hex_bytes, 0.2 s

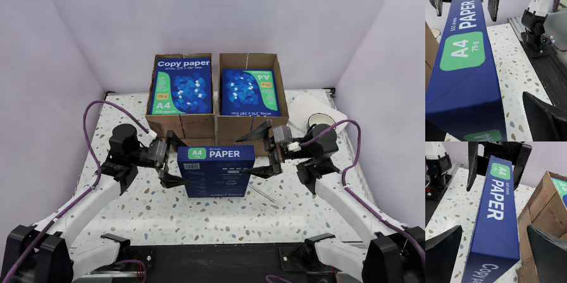R 70 561 310, -100 -3 -9, -7 -28 96, 86. L -70 611 300, 99 4 -11, -12 10 -99, 86. Camera 851, -1 84 54, 100 2 0

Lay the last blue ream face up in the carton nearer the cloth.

7AB7FF7F77DD7E389B00B7E97F47FA8187E67EC009
